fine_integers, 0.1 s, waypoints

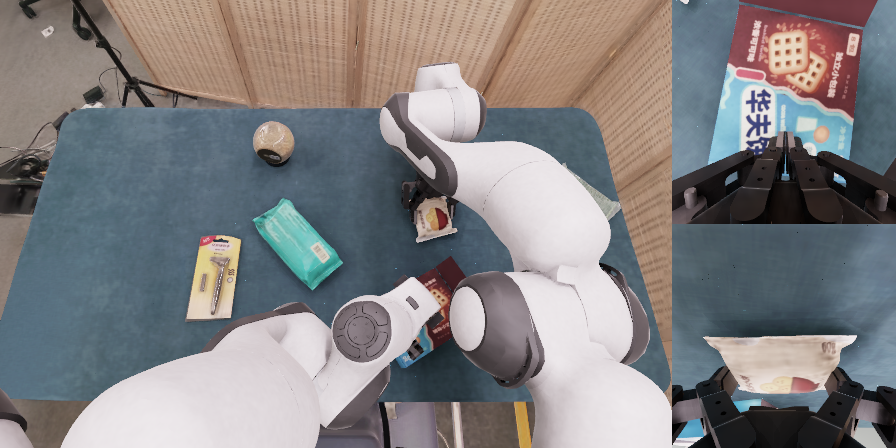R 599 -189 17, -62 -16 -77, 24 -97 1, 75. L 337 -117 70, 14 -28 -95, -72 -69 10, 1. Camera 247 2 837, 36 3 -93, 10 -99 0
59867,-18932,1704,28553,3446,-10243,7509,33713,-11749,6982,26842,-11239,3513,129

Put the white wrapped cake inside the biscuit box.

59478,-19449,6944,29151,1740,-10021,7500,33663,-11497,6804,26836,-11276,3489,0
